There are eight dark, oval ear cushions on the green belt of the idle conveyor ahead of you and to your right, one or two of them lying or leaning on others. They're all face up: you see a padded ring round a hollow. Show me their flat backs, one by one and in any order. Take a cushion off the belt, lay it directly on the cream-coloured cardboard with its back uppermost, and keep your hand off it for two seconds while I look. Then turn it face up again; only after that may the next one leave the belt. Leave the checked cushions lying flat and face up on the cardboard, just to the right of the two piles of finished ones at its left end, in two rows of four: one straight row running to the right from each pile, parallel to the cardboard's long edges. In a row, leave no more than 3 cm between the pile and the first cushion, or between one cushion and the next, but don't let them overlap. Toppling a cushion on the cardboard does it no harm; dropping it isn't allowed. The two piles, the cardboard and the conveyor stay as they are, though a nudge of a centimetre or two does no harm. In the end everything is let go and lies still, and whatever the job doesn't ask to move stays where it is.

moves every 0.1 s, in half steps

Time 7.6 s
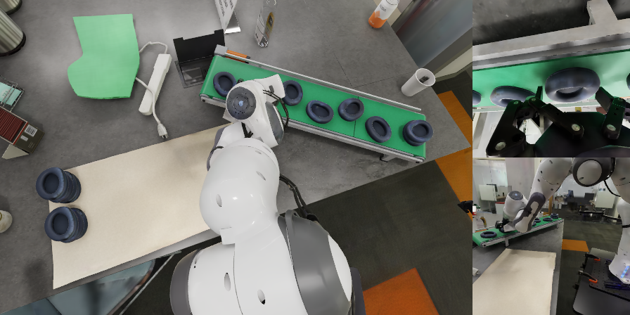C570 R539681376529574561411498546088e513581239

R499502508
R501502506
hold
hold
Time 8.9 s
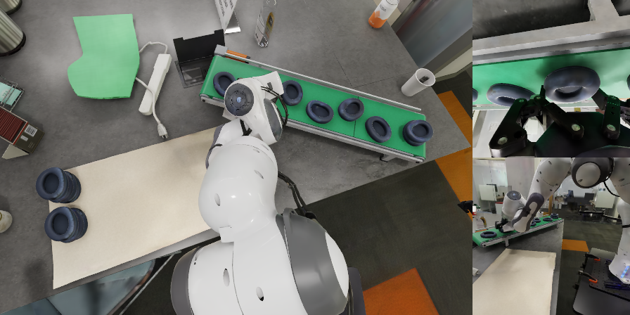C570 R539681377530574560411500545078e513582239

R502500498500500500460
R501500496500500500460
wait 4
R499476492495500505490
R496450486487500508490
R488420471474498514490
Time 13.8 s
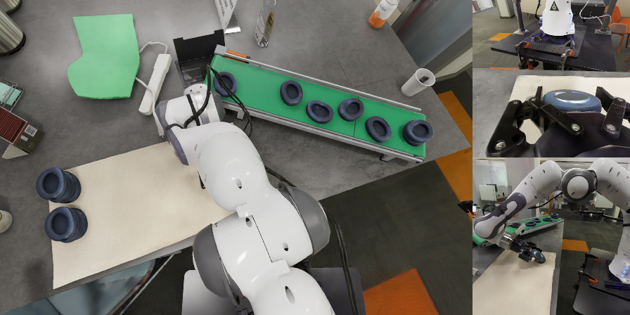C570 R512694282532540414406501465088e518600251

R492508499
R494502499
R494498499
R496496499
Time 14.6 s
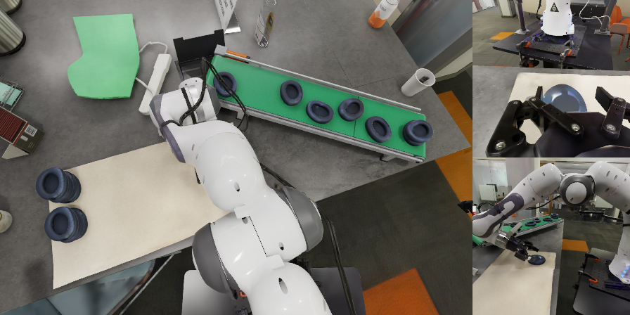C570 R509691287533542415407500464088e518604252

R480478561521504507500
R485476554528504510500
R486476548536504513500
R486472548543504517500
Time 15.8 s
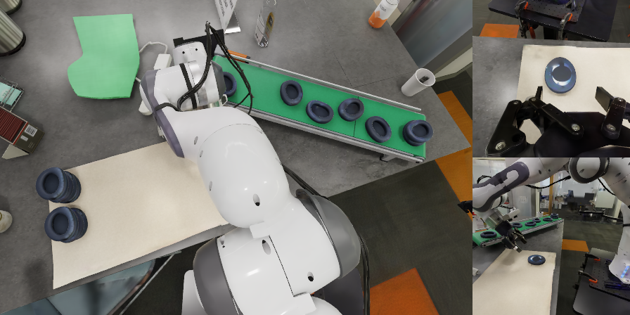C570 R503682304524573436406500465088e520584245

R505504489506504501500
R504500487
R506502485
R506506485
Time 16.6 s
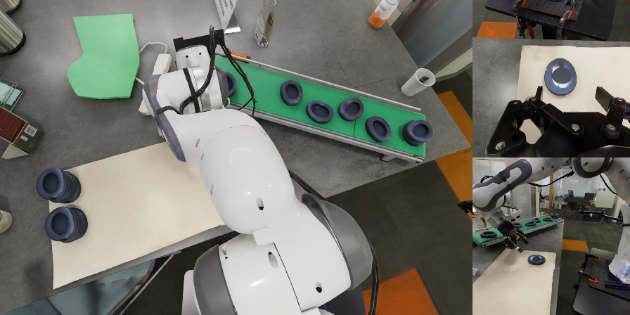C570 R504683302523575438406500466088e521580243

R499500504
R499500506
R499500506
R499500506
R499500506
R499500506
R499500504
hold
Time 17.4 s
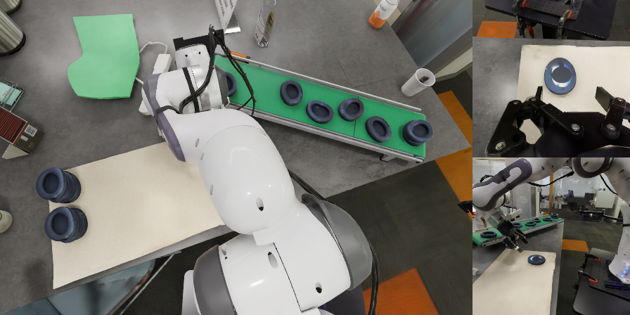C570 R504682302523575438406500466088e520580243

hold
hold
hold
hold
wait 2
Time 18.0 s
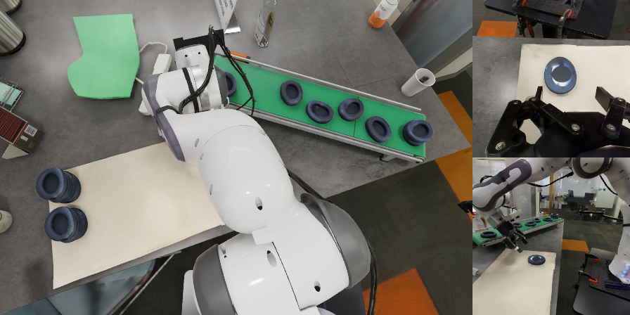C570 R504683303523575438406500466088e520581243

hold
hold
hold
hold
hold
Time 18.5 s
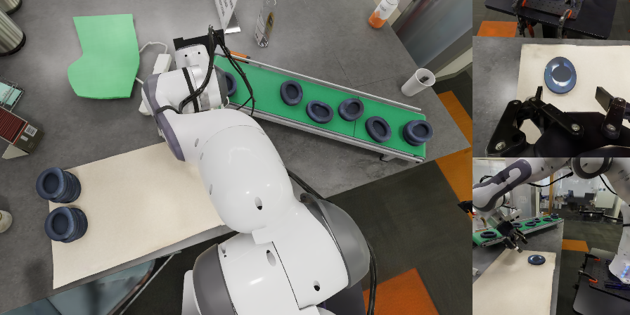C570 R504683303523575438406500466088e520581243

hold
hold
hold
hold
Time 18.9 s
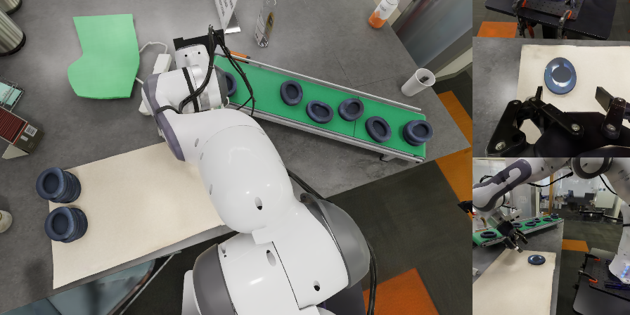C570 R504683302523575438406500466088e520581243

hold
hold
hold
hold
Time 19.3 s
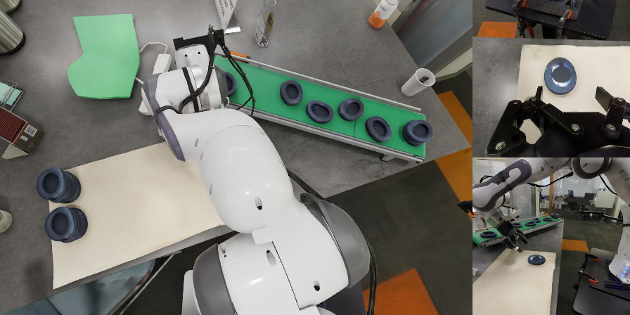C570 R504683302523575438406500466088e520581243

hold
hold
hold
hold
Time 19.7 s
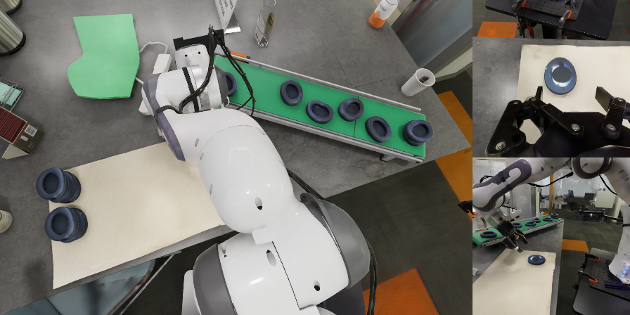C570 R504683303523575438406500466088e520581243

hold
R503516496492500497500
R507530491483500494500
R511548489477500493500
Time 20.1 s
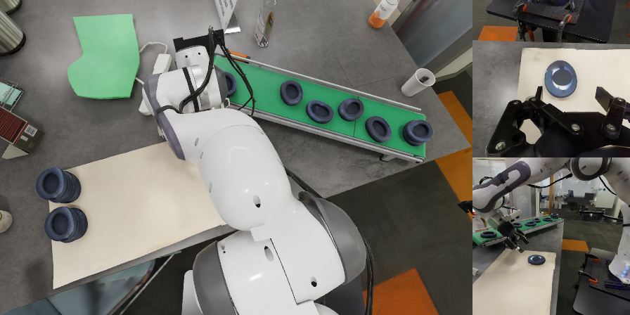C570 R505683301524571434406501466088e520584244

R509562491475500491500
R507568491473500491500
R505568493473500491500
R506562485475500493500
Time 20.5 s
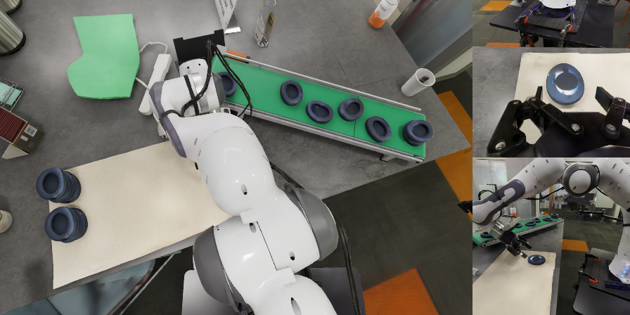C570 R507692297528560425406502467088e519597250

R509558477479500495500
R510544468486500498500
R509528464492500501500
R507512465
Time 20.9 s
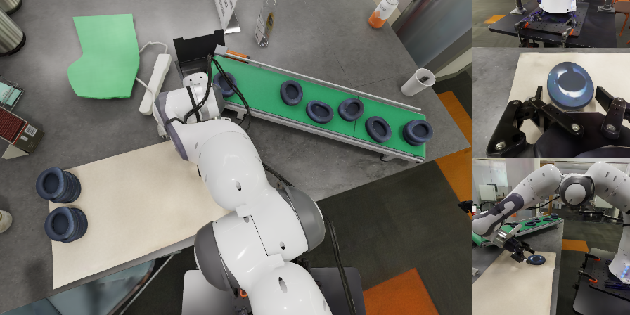C570 R510699293529552420406502467088e519604252

R504504471
R504502471
R502502471505500505500
R502502471505500505500
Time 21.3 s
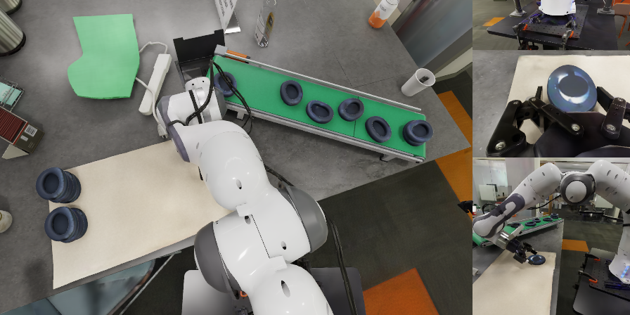C570 R511700290529551419405502467088e519602251

R502502469505498505500
R502502469505498505500
R502504469505498505500
R502502471505498505500
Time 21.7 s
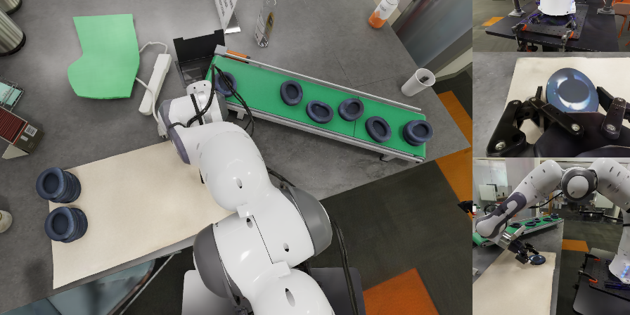C570 R512700288529551419405502468088e519599250

R501502478505498505500
R500500482505498505500
R498500486505498505500
R498500488505498505500
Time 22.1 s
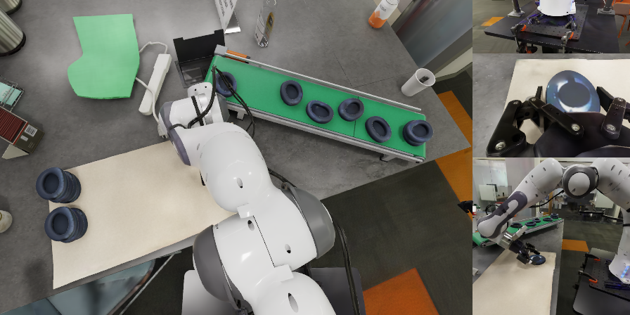C570 R512700286528551419405502468088e519597250

R497500490505498505500
R497502490505498505500
R498500488
R500500488
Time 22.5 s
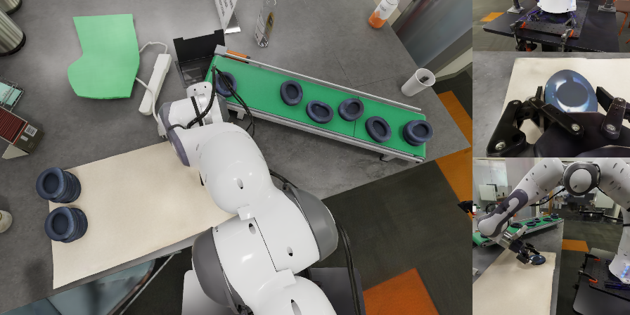C570 R511700286528554421405501467088e519595249

R503502490
R505504493
R504504497
R502504500
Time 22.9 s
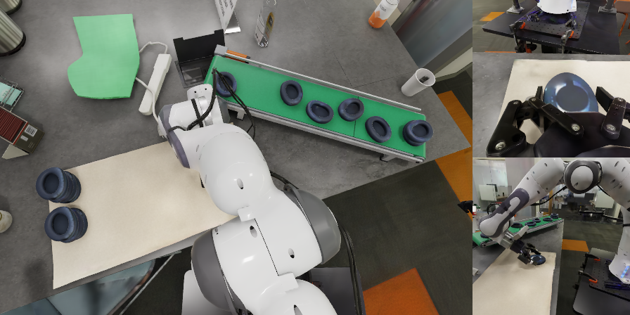C570 R512700285528554420406500467088e519593248

hold
R501500504
R501500504
R501500504
R501500504
R501500504
R501500504
R501500504
R501500504
R501500504
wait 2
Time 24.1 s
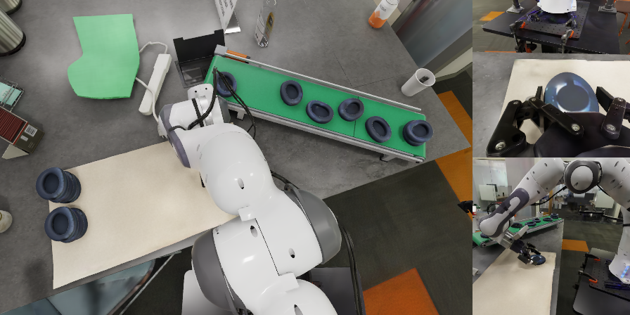C570 R512700285528554421406500467088e519593248

hold
hold
hold
R500502500498498498460
R500502500498498498460
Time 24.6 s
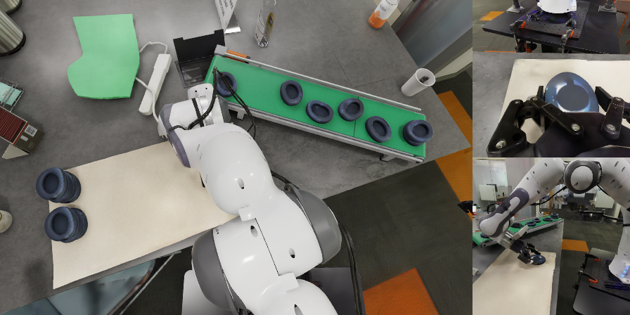C570 R512700285528554421406500467082e519593248

R500502500498498498460
R500502498498500498460
R500502498498500498460
R500502498498500498460
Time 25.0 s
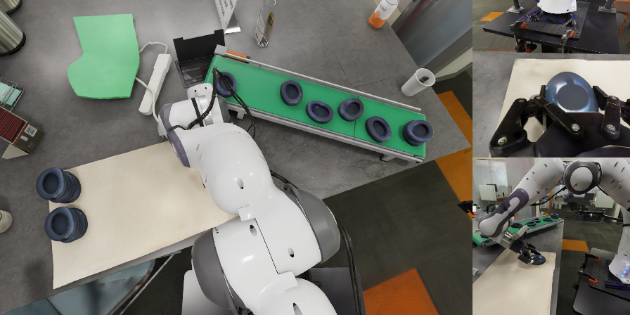C570 R512700285528554420406500467078e519594249

hold
hold
hold
hold
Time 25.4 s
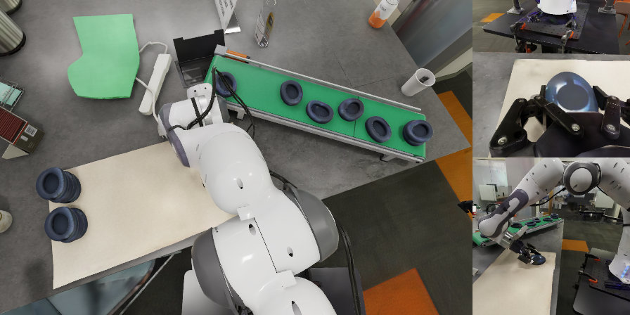C570 R512700285528553420406500467078e519593248

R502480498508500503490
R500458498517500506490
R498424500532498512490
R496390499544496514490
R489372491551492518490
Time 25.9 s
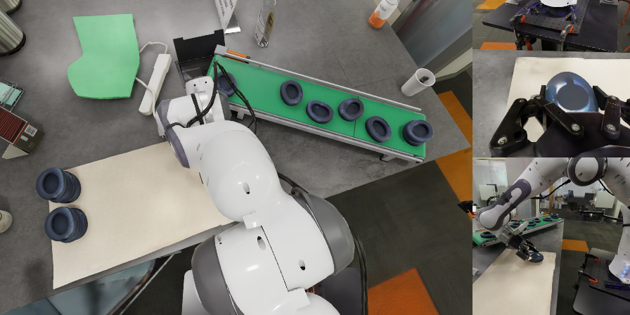C570 R510694289525564427406500467078e520584244

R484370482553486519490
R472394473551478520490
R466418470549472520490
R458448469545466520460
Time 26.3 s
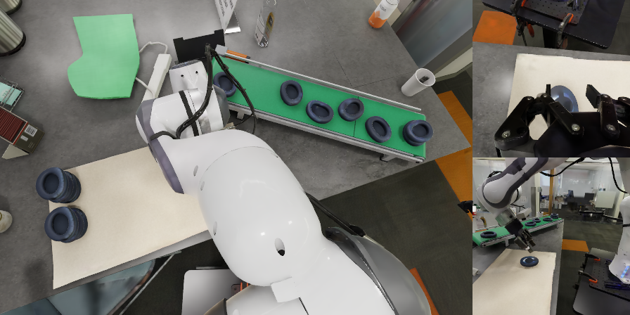C570 R502679290523581447409499459058e523564230

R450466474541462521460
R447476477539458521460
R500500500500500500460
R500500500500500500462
